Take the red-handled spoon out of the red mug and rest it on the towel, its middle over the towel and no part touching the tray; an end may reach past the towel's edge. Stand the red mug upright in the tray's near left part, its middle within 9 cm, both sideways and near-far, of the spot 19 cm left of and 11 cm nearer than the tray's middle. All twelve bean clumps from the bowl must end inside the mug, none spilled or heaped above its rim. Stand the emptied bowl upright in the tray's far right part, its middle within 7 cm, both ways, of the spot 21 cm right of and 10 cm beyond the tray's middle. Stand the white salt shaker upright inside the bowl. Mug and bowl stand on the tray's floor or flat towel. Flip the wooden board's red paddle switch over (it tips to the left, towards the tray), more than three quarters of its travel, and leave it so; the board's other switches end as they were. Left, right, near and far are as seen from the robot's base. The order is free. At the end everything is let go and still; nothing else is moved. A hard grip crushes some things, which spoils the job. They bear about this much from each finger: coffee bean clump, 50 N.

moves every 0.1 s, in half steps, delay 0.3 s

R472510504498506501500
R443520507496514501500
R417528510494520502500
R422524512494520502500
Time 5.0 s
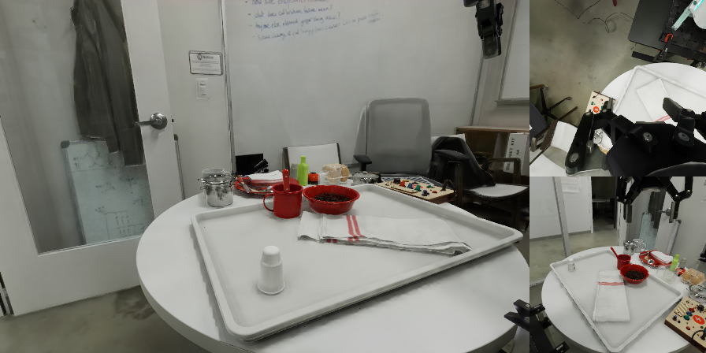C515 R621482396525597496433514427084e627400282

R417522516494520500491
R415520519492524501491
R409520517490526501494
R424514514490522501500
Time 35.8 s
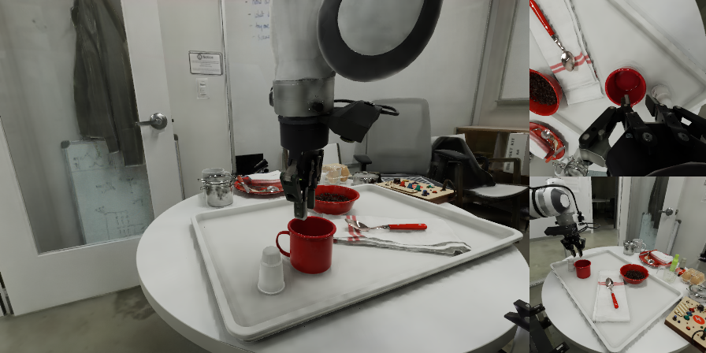C515 R518546359504599516450516415032e591408299

R556498576484516514500
R550496578484514516500
R545494580485514518500
R540494584485516518500
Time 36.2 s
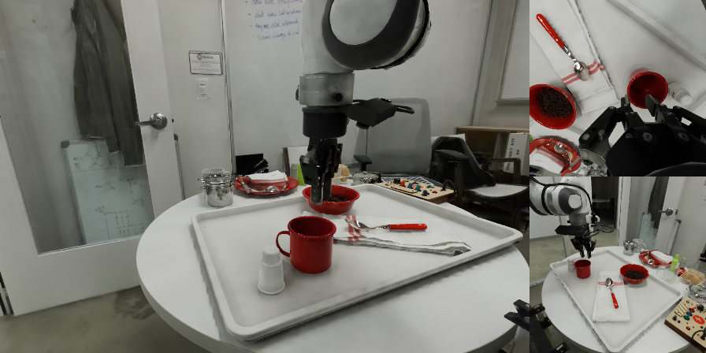C515 R528545369500600508440506420032e595407302

R538496584485516518500
R538502584483514517500
R538506584483514517500
R536510585481514517500
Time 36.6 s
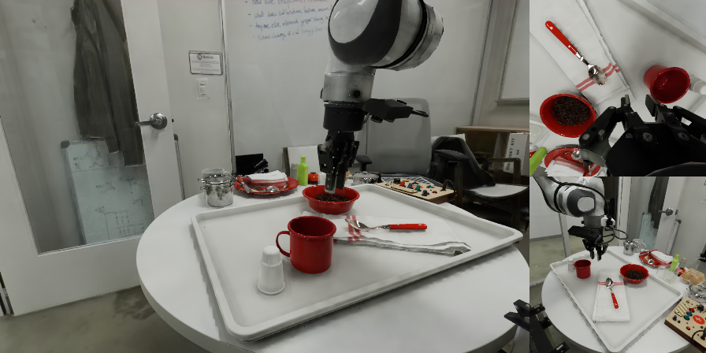C515 R537544381492600502432496427032e598407306

R534514586481514517500
R533514588481514517500
R533516588481514519500
R533518588481514519500
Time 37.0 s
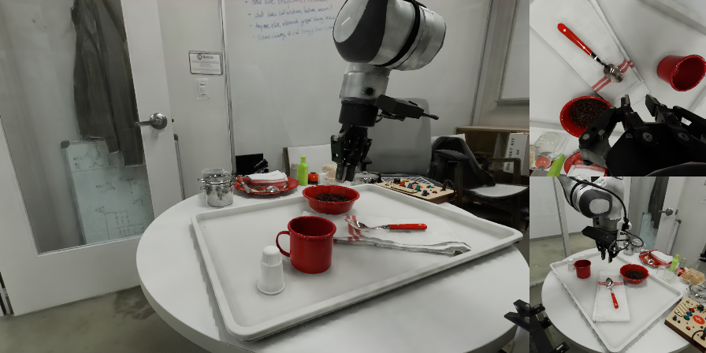C515 R546543393484599497425486435032e600409311

R533520590482514521500
R532520591484514520500
R532522593484514520500
R532524593484514520500
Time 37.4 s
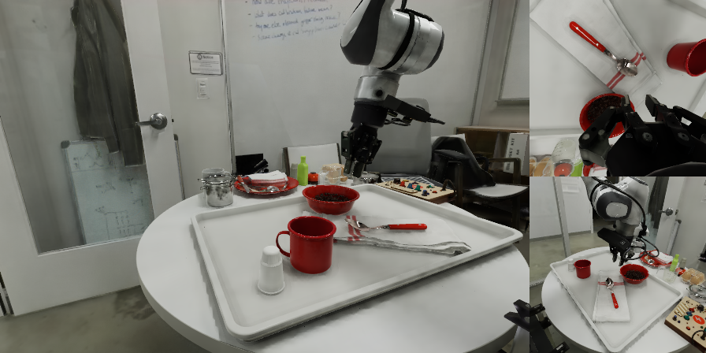C515 R554543404476597492420476445032e601412318

R534524592484514522500
R535526594483514523500
R533526590484514522500
R528524586486512522500
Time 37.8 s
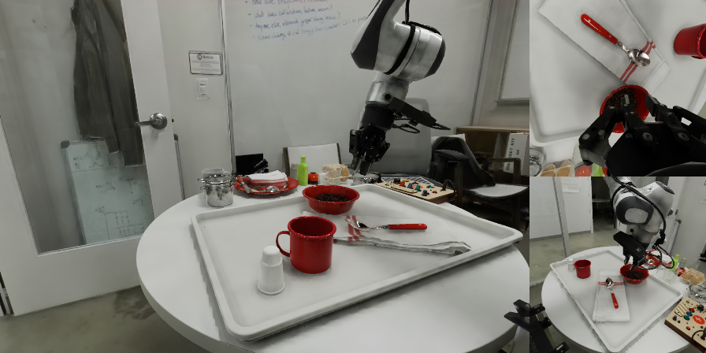C515 R562545416468594489417466456032e603417327

R519524574489510518500
R506528561491506516500
R496532548493504515500
R488532540493502515500
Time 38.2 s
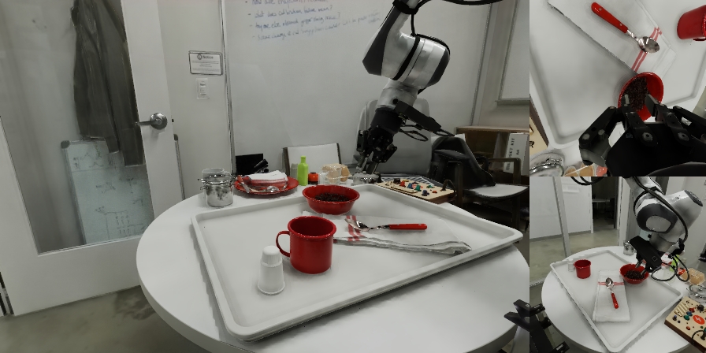C515 R569547427460590487416457467032e605423335

R486530532494502513500
R487528530494500513500
R488524527496500512500
R488522527496502512500
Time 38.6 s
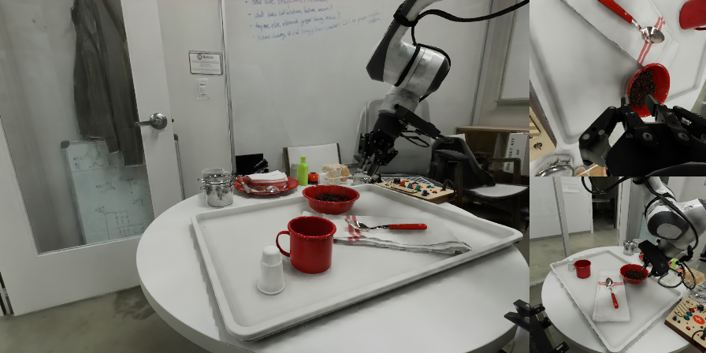C515 R572550433456589486416454472032e606428340

R490522527496502512500
R489520523496500512500
R489516517496500512500
R488512513497498510500
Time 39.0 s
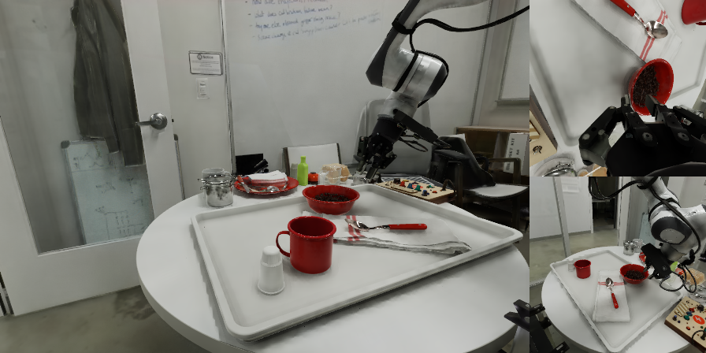C515 R572552435454588485416452474032e607431343

R487510511497498510500
R487508511497498510500
R486506509497498510500
R491508510498498507500
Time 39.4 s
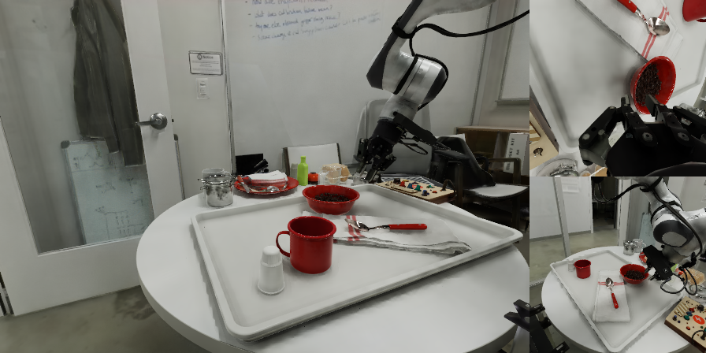C515 R572553436453587485417451475032e607433345

R496508508
R498504505
hold
hold
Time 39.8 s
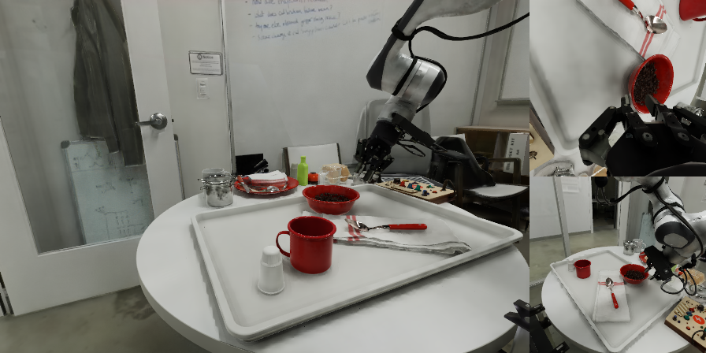C515 R571554437451585484418448476032e607434346

R499496498
R501498496
R501498496
R501498496
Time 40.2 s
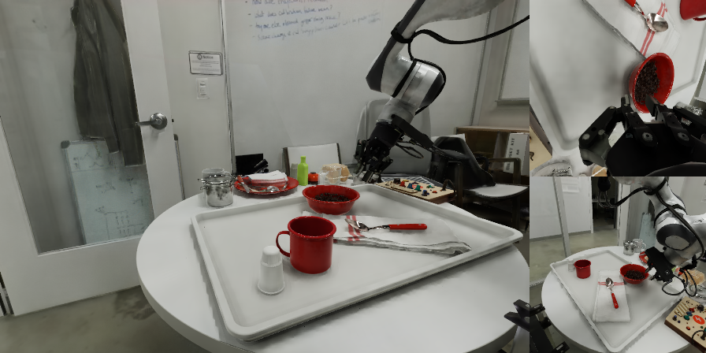C515 R570555438450585484419447475032e608436347

R491518493
R480538490
R468558488
R464574489
R468572494
R474562498505502496500
R482546504505504496500
